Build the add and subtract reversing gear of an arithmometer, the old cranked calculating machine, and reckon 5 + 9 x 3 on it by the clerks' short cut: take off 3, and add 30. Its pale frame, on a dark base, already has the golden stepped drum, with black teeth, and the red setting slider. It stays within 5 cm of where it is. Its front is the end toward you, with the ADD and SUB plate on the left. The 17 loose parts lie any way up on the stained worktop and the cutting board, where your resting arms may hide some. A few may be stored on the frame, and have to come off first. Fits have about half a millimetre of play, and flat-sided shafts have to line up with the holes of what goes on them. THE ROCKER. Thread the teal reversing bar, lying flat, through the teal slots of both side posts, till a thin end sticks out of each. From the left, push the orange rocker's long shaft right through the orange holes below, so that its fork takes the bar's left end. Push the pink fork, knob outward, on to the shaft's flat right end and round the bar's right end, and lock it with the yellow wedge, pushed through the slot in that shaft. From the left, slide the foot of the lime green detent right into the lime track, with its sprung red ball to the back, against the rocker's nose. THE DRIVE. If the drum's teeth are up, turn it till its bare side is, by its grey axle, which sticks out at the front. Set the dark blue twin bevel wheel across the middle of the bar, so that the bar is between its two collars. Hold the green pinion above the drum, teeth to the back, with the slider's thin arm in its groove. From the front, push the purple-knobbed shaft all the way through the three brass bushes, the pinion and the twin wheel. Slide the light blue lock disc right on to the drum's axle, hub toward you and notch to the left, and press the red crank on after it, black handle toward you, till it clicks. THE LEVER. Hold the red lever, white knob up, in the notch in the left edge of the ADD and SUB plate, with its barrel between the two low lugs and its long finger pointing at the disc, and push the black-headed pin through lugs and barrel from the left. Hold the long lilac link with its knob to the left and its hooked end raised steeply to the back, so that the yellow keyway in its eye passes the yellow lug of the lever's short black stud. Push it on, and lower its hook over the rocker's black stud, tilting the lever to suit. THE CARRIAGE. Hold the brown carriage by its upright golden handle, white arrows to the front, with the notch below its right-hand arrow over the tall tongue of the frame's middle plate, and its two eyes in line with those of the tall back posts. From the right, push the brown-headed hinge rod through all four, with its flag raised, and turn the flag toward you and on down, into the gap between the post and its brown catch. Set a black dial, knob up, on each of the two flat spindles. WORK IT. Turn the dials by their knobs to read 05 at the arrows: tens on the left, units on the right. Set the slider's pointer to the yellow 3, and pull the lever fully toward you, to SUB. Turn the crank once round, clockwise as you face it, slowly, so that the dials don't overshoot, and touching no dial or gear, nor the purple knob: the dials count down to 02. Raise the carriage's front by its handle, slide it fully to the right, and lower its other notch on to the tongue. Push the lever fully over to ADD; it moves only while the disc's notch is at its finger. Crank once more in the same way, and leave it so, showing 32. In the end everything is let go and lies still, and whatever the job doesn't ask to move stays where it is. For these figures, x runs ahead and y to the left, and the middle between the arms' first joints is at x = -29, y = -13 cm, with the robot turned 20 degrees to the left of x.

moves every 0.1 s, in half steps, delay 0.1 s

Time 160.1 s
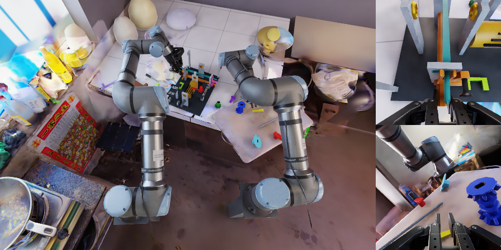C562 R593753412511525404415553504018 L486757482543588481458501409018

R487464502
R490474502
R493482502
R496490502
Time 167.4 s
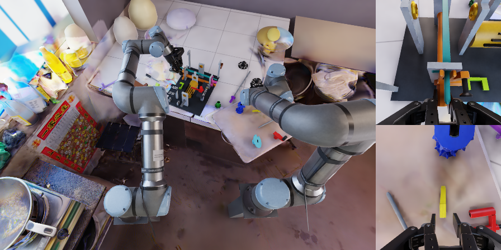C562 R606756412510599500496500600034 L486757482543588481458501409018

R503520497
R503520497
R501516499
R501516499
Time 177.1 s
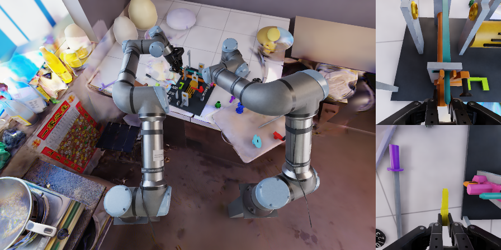C562 R555753466507598517410499543013 L486757482543588481458501409018

R478502513
R479502511
R482502511
R484502509
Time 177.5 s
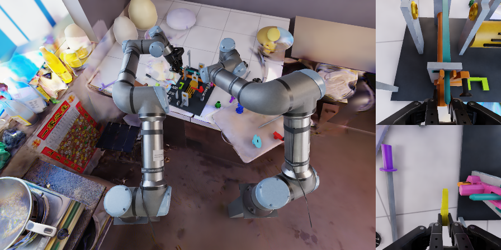C562 R552754468507598517410499543013 L486757482543588481458501409018

R485502508
R488500508
R488500508
R488500508
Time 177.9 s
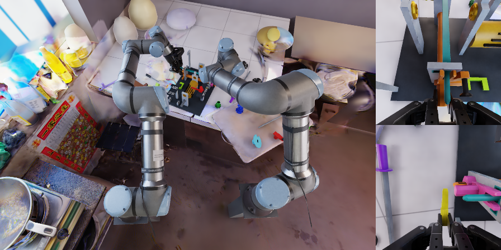C562 R550754469507598517410499543013 L486757482543588481458501409018

R489500506
R489500506
R492500506
R492500506
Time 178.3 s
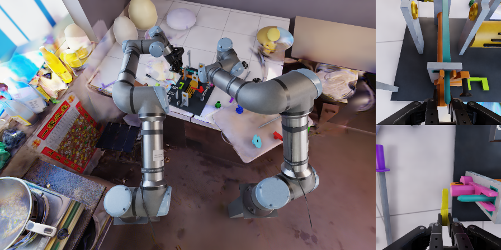C562 R549754469507598517410499543013 L486757482543588481458501409018

R492500506
R492500506
R492500506
R492500506
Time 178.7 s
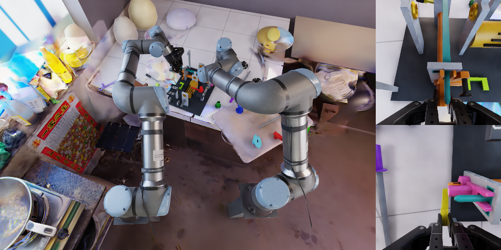C562 R548755470507598517410499543013 L486757482543588481458501409018

R490500505
R490500505
R490500505
R493500505
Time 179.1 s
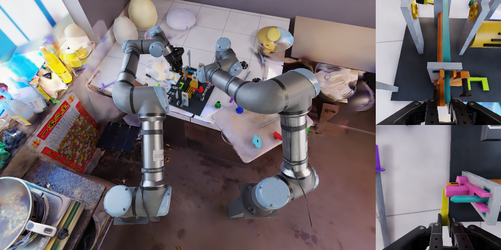C562 R547755470507598517410499543013 L486757482543588481458501409018

R496498504
R497498503
R497498503
hold
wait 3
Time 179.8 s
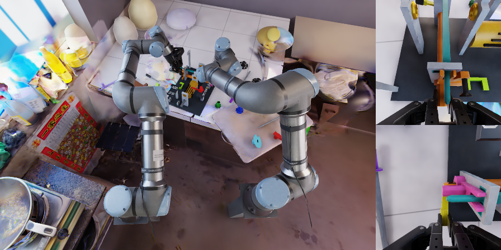C562 R546755471507598517410499543013 L486757482543588481458501409018

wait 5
R499500501
R495502503
R490502505
R486502506499500499490
R486502506
R485502505
R489502503
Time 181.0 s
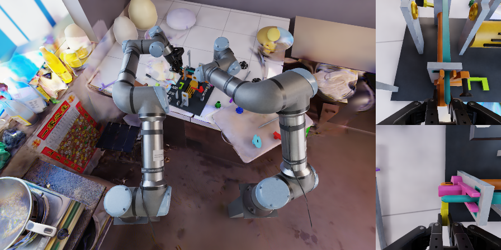C562 R545755471508598517410500543013 L486757482543588481458501409018

R492502501496500502490
R493504496493500502490
R494504495493500502490
R495504493492500503490
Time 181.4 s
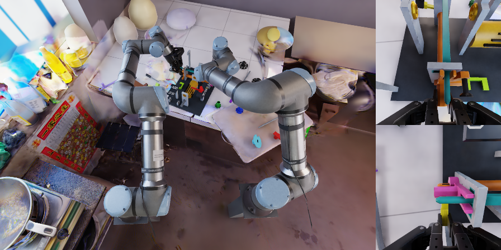C562 R544755471508599515410500543013 L486757482543588481458501409018

R497504495492500503490
R497504495492500503490
R497504495492500503490
R497504495493500505490
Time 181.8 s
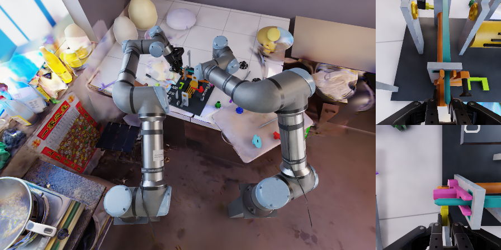C562 R543756471506599512410501543013 L486757482543588481458501409018

R497504495495500503490
R497504495495500503490
R498504493
R498504493495500503490
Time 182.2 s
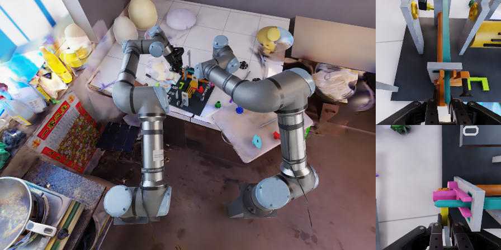C562 R543757470505599509410501543013 L486757482543588481458501409018

R498502493
R497502492
R497502492
R497502495
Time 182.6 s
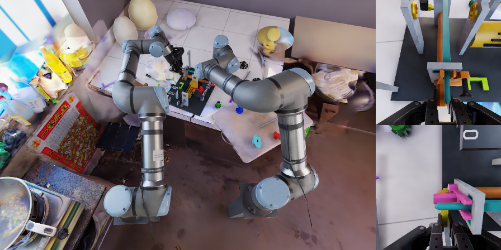C562 R542757469504600508410500543013 L486757482543588481458501409018

R498500496
hold
hold
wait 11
R501500501499500501514
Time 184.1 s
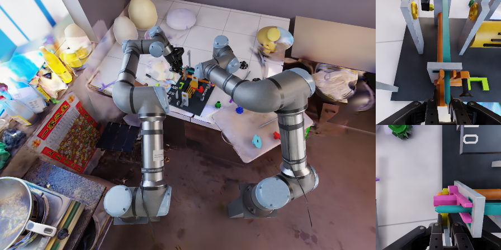C562 R542757468504600507410500543013 L486757482543588481458501409018

hold
hold
hold
hold
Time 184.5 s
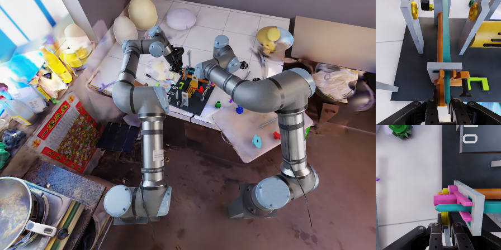C562 R542757469503600507410500543021 L486757482543588481458501409018

R499504499499500499489
R499504499499500499489
R499506499499500499489
R499504499
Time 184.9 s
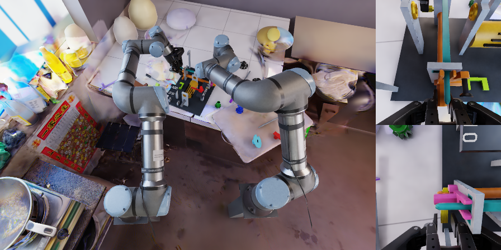C562 R542757469503600506410500543024 L486757482543588481458501409018

R499502499500500500495
hold
hold
hold
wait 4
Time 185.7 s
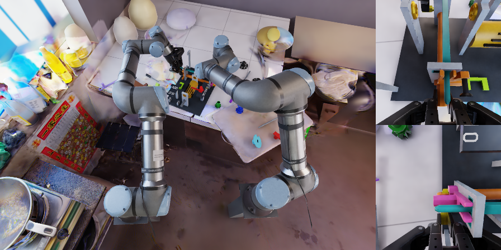C562 R542758468503600506410500543016 L486757482543588481458501409018

R503498508508500497500
R505498515514498494500
R507500517515498492500
R508500521518498492500
R508502521519500490500
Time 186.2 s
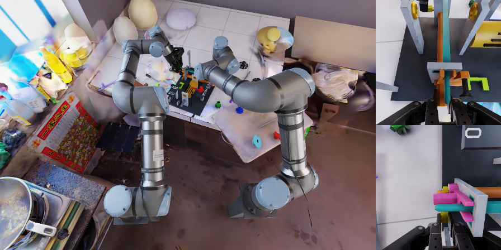C562 R543757470505599510410500543016 L486757482543588481458501409018

R508502521519500490500
R507502517517500493500
R507502517514500494500
R506500514514500494500
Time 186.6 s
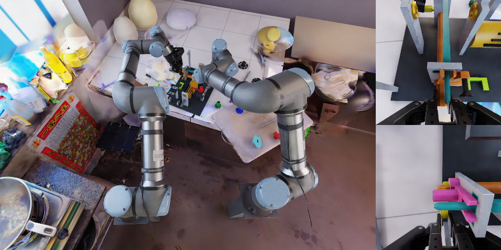C562 R544758472509598518410500543016 L486757482543588481458501409018

R506500514514500494500
R506500514514500494500
R505500512512500495500
R503500511510500495500
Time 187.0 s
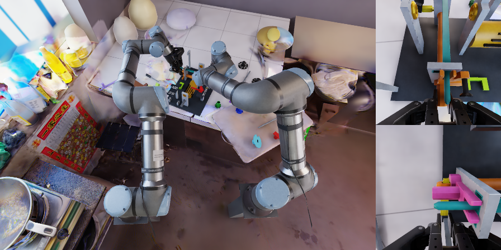C562 R544758474511597523410500543016 L486757482543588481458501409018

R502500507505500497500
R502500504
R500500503501500499485
R501502501501500499485
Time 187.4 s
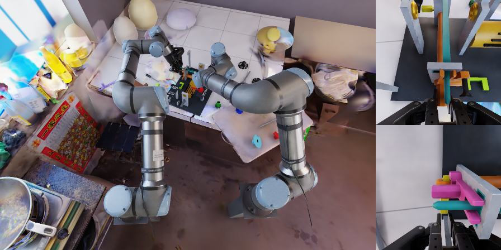C562 R545758475512596526410500543016 L486757482543588481458501409018

R500502500500500500485
hold
R500502500500500500493
hold
